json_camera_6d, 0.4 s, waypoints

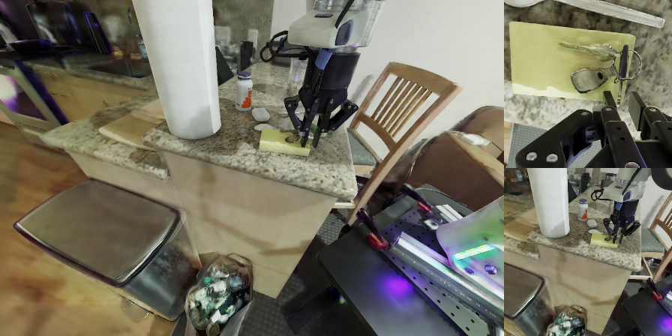R 124 -59 376, -3 76 65, 100 6 -2, 19. Camera 238, 6 -75 -66
{"arm": {"position": [0.124, -0.059, 0.376], "rotation": [0.055, -0.649, 0.759, 0.998, 0.061, -0.020], "gripper": 0.019}}

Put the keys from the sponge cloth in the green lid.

{"arm": {"position": [0.124, -0.057, 0.380], "rotation": [0.055, -0.662, 0.748, 0.997, 0.075, -0.007], "gripper": 0.019}}
